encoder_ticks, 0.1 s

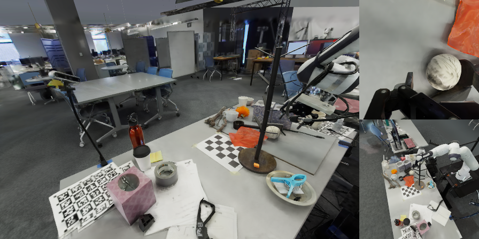R joints -12 44 -28 -97 57 137 5, 605 -380 132, 34 13 -93, 92 17 36, 87. Camera 428 477 542, 71 -54 -45, -63 -77 -7
1913,2547,1728,946,2695,3606,2105,87

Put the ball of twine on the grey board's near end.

1943,2646,1678,1059,2727,3603,2082,87
